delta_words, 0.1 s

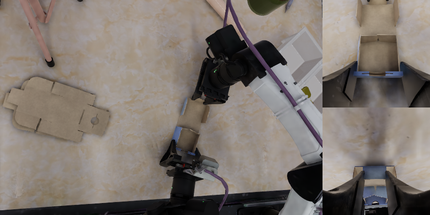R 283 678 71, -2 100 -8, 95 0 -32, 35. L 234 682 -73, 29 35 89, 95 1 -31, 70. Camera 703, 24 97 6, 97 -24 0

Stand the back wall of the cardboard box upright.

R left 2 up 2 near 2 tipaway 14 tipright 5 close 12 L right 0 tipaway 0 close 6
